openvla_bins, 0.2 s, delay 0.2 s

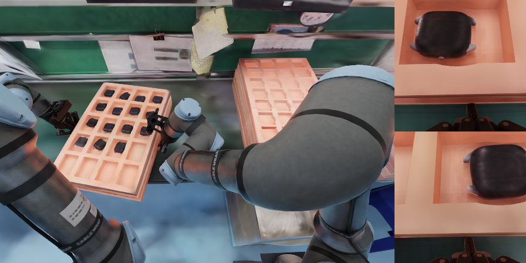R -160 63 839, -44 43 79, 17 -82 54, 0. L -523 6 868, 42 56 72, -17 82 -54, 0. Camera 768, 2 -54 -84

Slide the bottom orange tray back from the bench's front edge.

128 126 129 128 128 128 0 128 128 129 129 128 128 1
